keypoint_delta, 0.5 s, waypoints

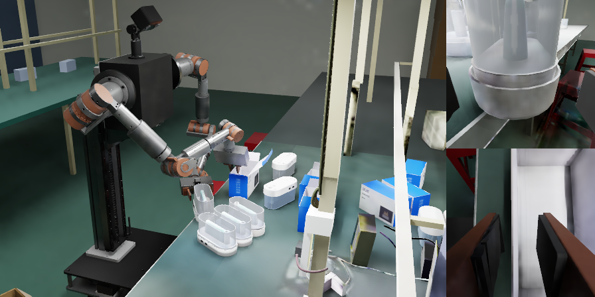R 54 802 1920, 17 87 47, 94 0 -35, 22. L -102 875 1793, 19 5 -98, -98 0 -19, 72. Camera 906, 0 34 94, 100 0 0

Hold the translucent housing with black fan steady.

R475429441477503497500501501 L509500475499501500499502498
